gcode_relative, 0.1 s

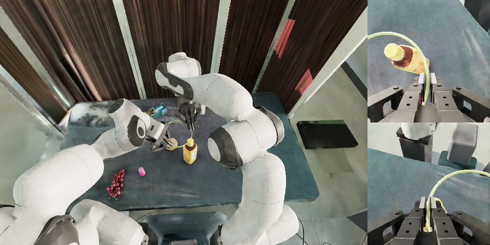R 440 -33 284, -63 -21 -75, -34 94 3, 5. L 352 72 269, 3 -49 -87, -88 41 -26, 7. Camera -113 -12 1111, 57 1 -82, 2 -100 -1

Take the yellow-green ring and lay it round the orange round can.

T1 G91 G1 X-0.1 Y0.4 Z0.1 A0.1 B0.1 C0.1 S31.5
T2 G91 G1 X0.8 Y-0.2 Z0.2 A0.0 B0.0 C0.0 S0.2
